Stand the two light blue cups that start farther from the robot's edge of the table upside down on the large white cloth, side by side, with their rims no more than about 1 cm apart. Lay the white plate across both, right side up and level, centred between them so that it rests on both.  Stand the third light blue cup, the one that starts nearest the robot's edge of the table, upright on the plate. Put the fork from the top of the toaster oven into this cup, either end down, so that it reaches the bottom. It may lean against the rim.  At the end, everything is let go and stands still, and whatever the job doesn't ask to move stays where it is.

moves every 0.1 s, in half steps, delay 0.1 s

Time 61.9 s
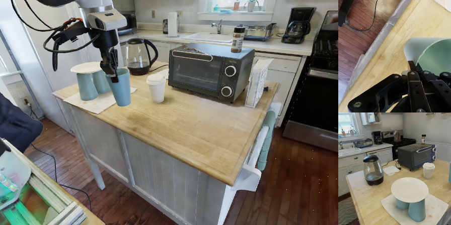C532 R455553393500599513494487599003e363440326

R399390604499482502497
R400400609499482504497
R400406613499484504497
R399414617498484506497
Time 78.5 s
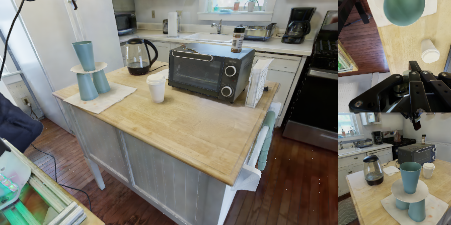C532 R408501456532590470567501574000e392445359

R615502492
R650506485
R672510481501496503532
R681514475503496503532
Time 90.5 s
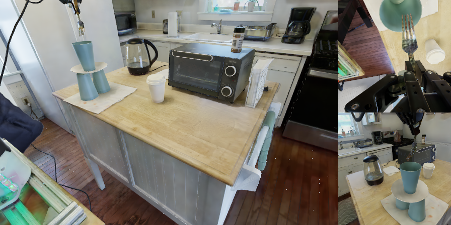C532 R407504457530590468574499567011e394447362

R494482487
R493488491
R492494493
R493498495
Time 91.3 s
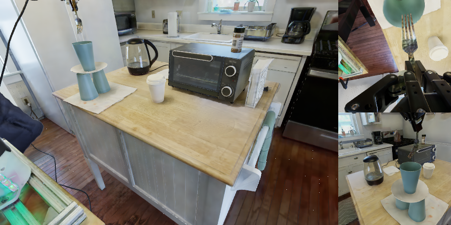C532 R407502455529590466576500565011e394447362

hold
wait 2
R497516501
R495534502
R492562504
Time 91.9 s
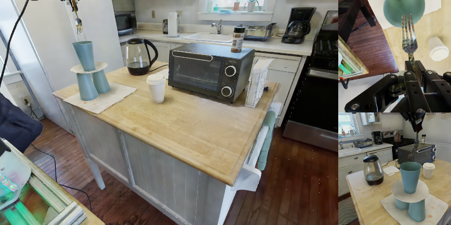C532 R407502455528590466576501565011e394447362

R492586506
R492606506
R492618506
R494624504
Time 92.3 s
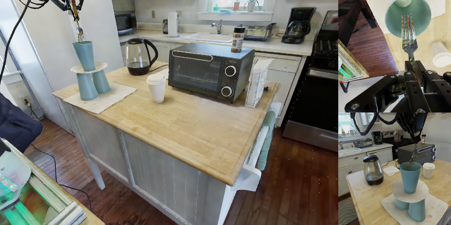C532 R405513456528590466576502565011e394447362

R497624503
R499614502
R499602502
R501580503
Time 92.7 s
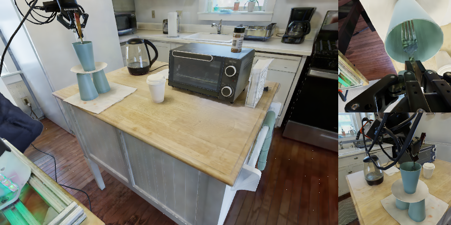C532 R404530457527590465576502565011e395448363

R501564503
R502546505
R502536505503496497490
R504524506503496497490
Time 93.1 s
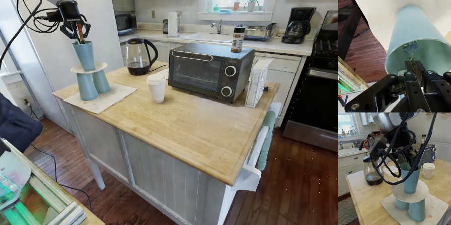C532 R403538456526590465576503564011e396449365

R504518506503496497490
R506512506504496495519e489496496
R506510506504496495519e487496495
R505508504503496497518
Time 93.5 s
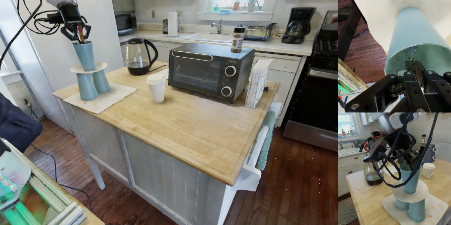C532 R404540457527590465576503564015e396449365

R502504501503496499510
R502492501
R499478502
R495462509
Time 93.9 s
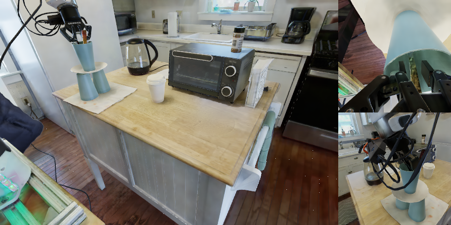C532 R403541458528590466576501565029e395449365

R489450513
R483432519
R479420522
R475404527
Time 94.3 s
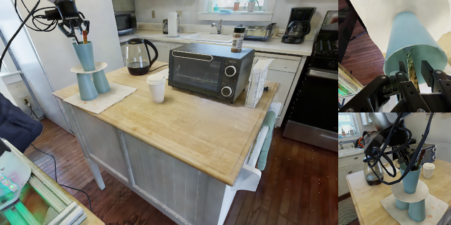C532 R402535460529590468576499565029e394449365

R473394533
R471392539495500502540
R473394541495500502540e482542563
R477410541495500502540e480548567
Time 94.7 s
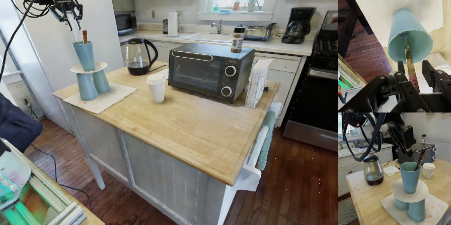C532 R397518463530590469576498565037e391450367

R482426538492500504540
R490456528492500504538
R496482522492500504529
R503498514492500504521
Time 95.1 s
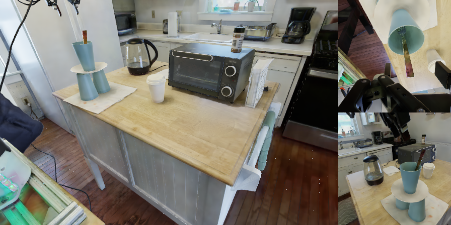C532 R394507467529591469575498566071e389453371

R506502508493500502512
R506502506493500502500
R503498503493500502500
R502498505
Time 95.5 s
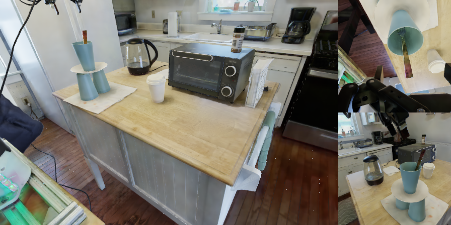C532 R394507468529590468576499565088e389455374

R502496505
R501496504
R501496503
hold
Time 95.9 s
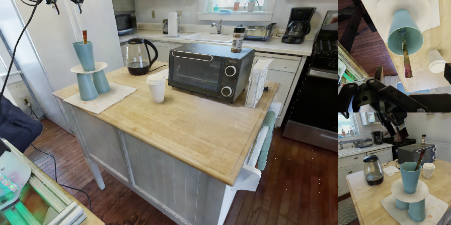C532 R394507468528590466576501565088e389457377

hold
hold
hold
hold
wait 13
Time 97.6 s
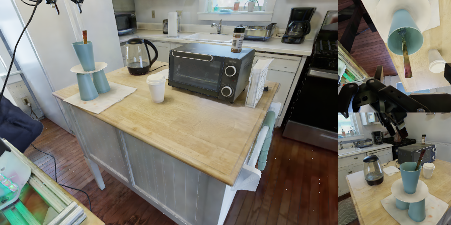C532 R394507468528590466576501565088e389457377

hold
hold
hold
hold
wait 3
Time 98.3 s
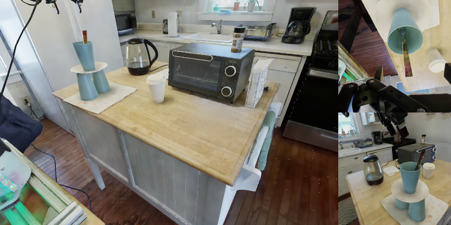C532 R394507468528590466576501565088e389457376

hold
hold
hold
hold
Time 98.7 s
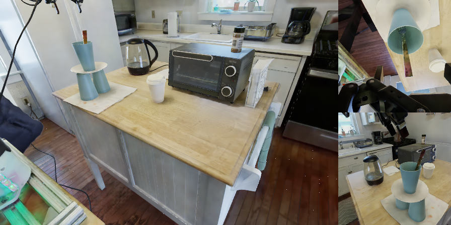C532 R394507468528590466576501565088e389457376

done
